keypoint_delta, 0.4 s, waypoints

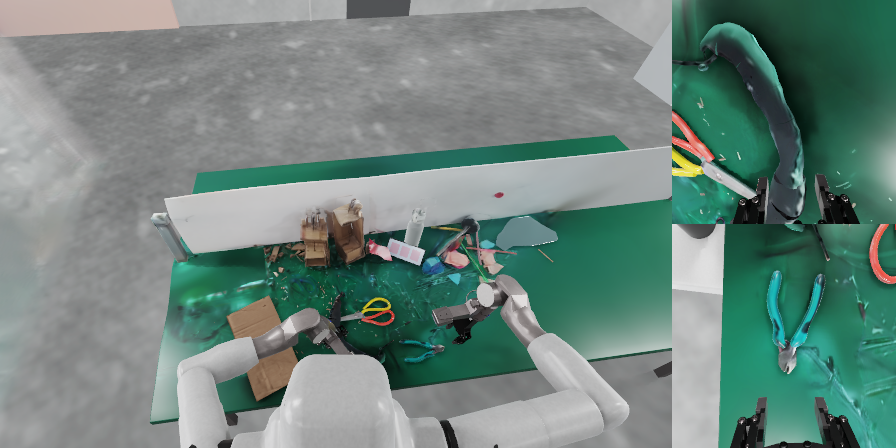R 376 1107 470, -24 97 -5, -18 0 98, 45. L -3 1181 481, 25 95 19, -76 32 -57, 44. Camera 1236, -1 76 65, 100 1 0

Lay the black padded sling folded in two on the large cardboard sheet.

R500500500501500495499500504 L507528506503498502496501497
